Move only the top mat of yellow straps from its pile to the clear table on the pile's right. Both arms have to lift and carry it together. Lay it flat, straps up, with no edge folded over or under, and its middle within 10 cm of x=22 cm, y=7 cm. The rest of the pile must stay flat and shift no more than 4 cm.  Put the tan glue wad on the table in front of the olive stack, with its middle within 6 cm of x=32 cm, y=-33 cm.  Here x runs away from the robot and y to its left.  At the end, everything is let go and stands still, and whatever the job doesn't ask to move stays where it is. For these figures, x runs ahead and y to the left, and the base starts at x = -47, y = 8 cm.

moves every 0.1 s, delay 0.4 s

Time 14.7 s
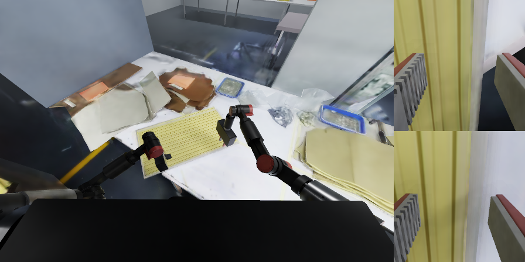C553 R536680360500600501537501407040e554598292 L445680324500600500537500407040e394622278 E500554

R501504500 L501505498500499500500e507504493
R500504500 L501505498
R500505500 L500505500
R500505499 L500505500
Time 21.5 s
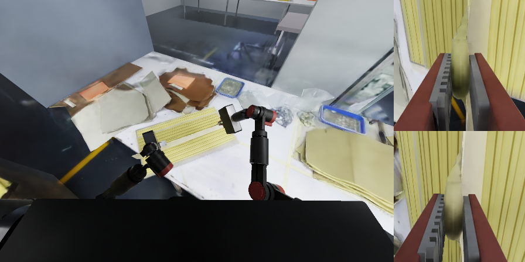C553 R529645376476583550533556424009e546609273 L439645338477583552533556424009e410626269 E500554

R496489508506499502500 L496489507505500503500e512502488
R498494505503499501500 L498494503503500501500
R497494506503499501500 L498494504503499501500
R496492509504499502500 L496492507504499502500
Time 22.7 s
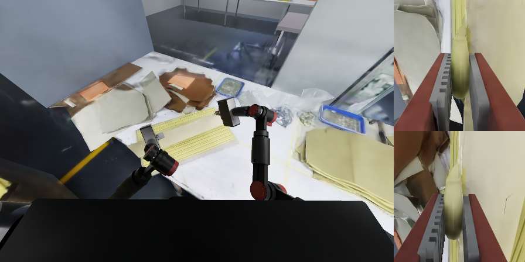C553 R524634387468569565529572438009e548610274 L435633346469568566529573438009e416627263 E500554

R495492511504499502500 L496492507504499502500
R495492511504499502500 L496491508504499502500
R495492511504499502500 L496491509504499503500e507500496
R495491511504499502500 L496491508504499503500e509500494
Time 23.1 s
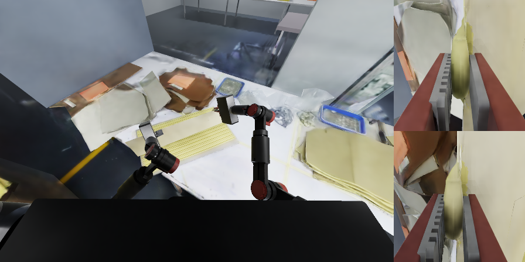C553 R521630392465564569528577443009e548610275 L433630349466563569528577443009e418627262 E500554

R496493509503499502500 L497494505503499501500
R496493508503499501500 L497494505503499501500
R495493509503499502500 L497492506503499502500
R494491511504499502500 L497491506504498502500e507499497
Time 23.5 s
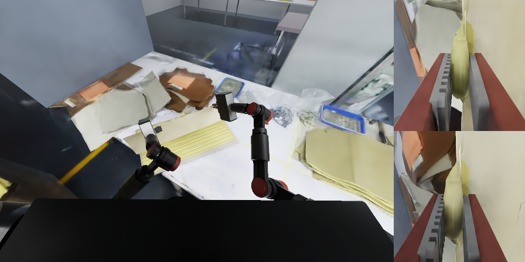C553 R519627396463559572526581448009e549609277 L432626353462558573526582448009e419626262 E500554

R494491511504499502500 L496491506504498502500e508499495
R494492510503498502500 L496492505503499502500
R495492510503498502500 L497491506503499502500
R495491511504499502500 L497491506503499502500
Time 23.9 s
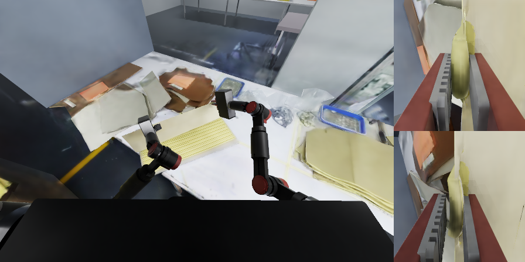C553 R517624400460554574525584452009e550608278 L431623355460554574525584453009e420626262 E500554

R496492509503499501500 L497493505503499502500
R496492508502499501500 L497492504503499502500e507499497
R495491509503499501500 L498490503503498502500e509499496
R494490509503498501500 L498490501502498501500
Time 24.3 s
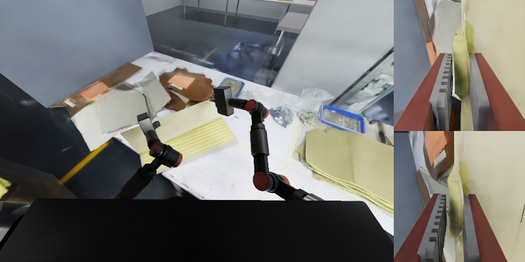C553 R515620405457549576523587457009e551607281 L429620357457549576524587457009e421626262 E500554

R494490509503498502500 L498490502502498501500
R495489509503499502500 L498490502503499502500
R495490509502499501500 L497490502503499502500
R494490509503498501500 L497490502503498502500e507498498
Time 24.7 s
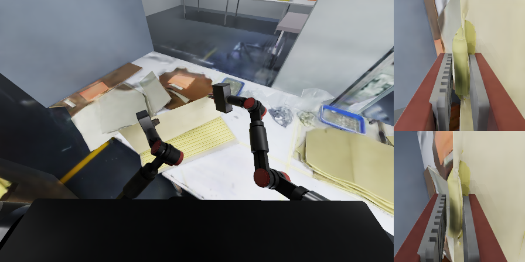C553 R512617408455545577522589460009e551605283 L428616359454545577522590461009e423625262 E500554

R496491508503498501500 L498492502502498501500e508498497
R496491508502498501500 L498492501502498501500
R495490508502498501500 L498490501502498502500
R495489509502498502500 L498489501502498502500
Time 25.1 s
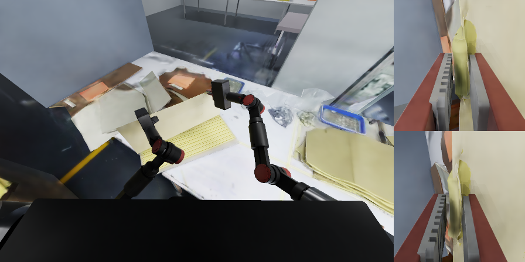C553 R510613412452541577521591464009e552603286 L427612360452540578521591465009e424625263 E500554

R495489509502498502500 L498489502502498501500
R495489509502498501500 L498489502502498501500
R494489508502498501500 L498489501502497502500e508497500
R495489509503498501500 L498489501502497502500e508497500
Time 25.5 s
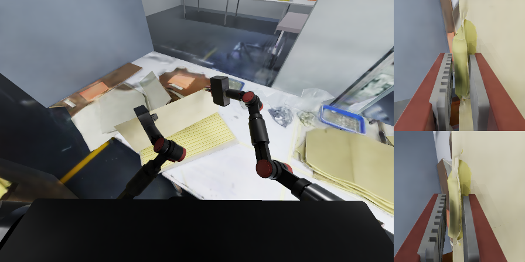C553 R508609415449538577521592468009e554601290 L427609360449537577520593469009e426624264 E500554

R496491507502498501500 L498491501502498501500
R496491507502498501500 L498491501502498501500
R495489508502498501500 L499490500502497501500
R495488508502497501500 L499489500501497501500
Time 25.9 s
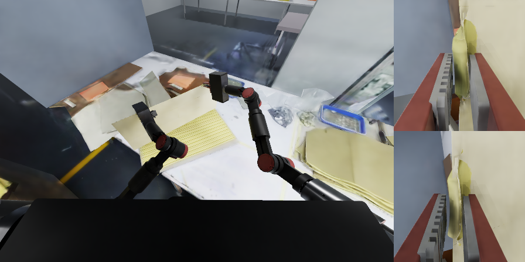C553 R505605419445535576519594471009e555597293 L426604361445534577519594472009e428622265 E500554

R495488508502497501500 L499489500501497502500
R495489508501498501500 L499488500502497502500
R495488508502498501500 L498488500502497501500
R495488509502497501500 L498489501501497501500
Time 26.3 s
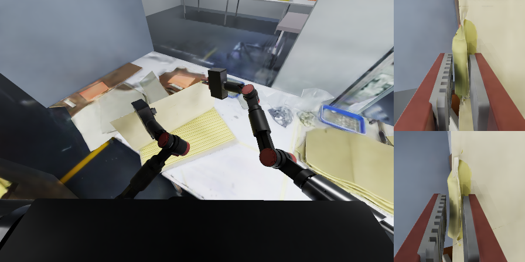C553 R503601421442532575519595474009e556594297 L426600361442531576518595475009e430621267 E500554

R496491507501498501500 L499491501
R499494504 L499495500
R501498502
hold
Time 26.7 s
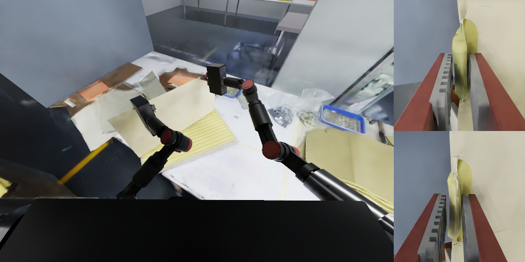C553 R500597424438530573518595477009e558589301 L425596362439529574518596478009e432619269 E500554

hold
hold
hold
hold
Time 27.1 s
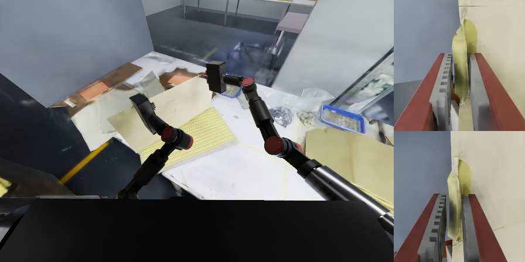C553 R499595426437529572518596477009e559586303 L425594362438528573518596478009e433618270 E500554

hold
hold
hold
hold
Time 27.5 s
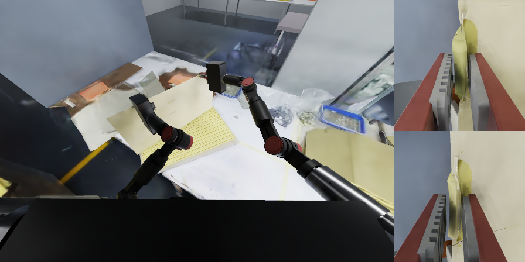C553 R499595426437529572518596477009e559586303 L425594362438528573518596478009e433618270 E500554

hold
hold
hold
hold
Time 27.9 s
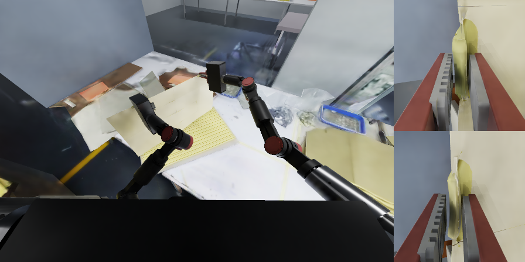C553 R499595426437529572518596477009e559586303 L425594362438528573518596478009e433618270 E500554

hold
hold
hold
hold
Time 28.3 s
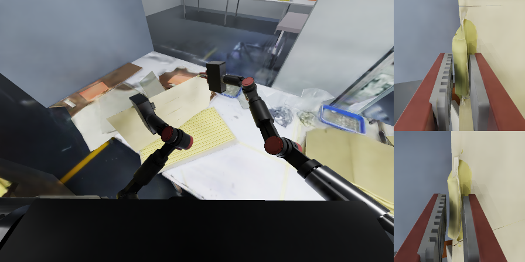C553 R499595426437529572518596477009e559586303 L425594362438528573518596478009e433618270 E500554

hold
hold
hold
hold
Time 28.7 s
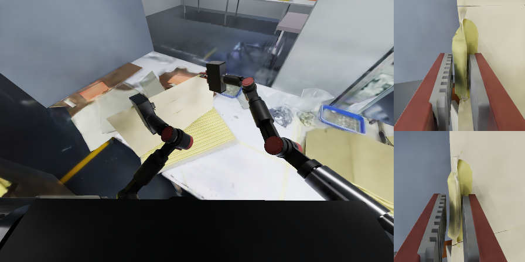C553 R499595426437529572518596478009e559586303 L425594362438528573518596478009e433618270 E500554

hold
hold
hold
hold
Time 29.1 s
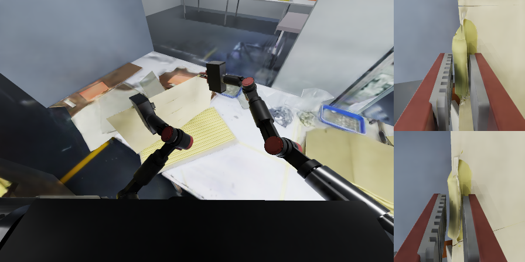C553 R499595426437529572518596478009e559586303 L425594362438528573518596478009e433618270 E500554

hold
hold
hold
hold
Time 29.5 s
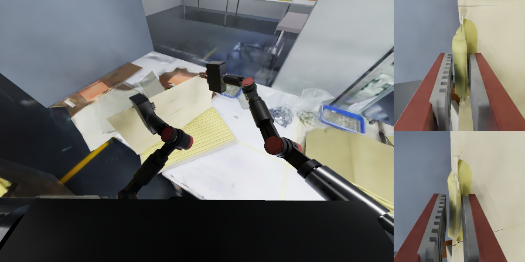C553 R499595426437529572518596478009e559586303 L425594362438528573518596478009e433618270 E500554

hold
hold
hold
hold
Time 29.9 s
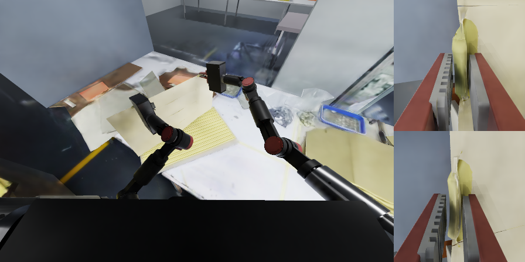C553 R499595426437529572518596478009e559586303 L425594362438528573518596478009e433618270 E500554

B497497496
B493493491
B490490487
B487488485
B486487484
B486488483
B485488483
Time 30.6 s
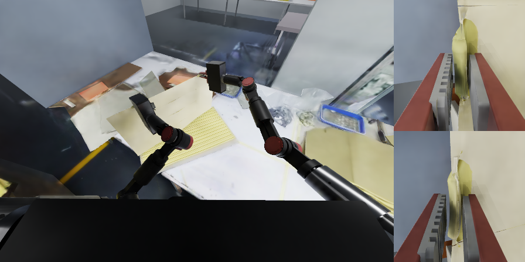C553 R500595425437529573518596477009e559586302 L426594362438528573518596478009e434618270 E500554

B485488483
B485488483
B486487483
B486487483
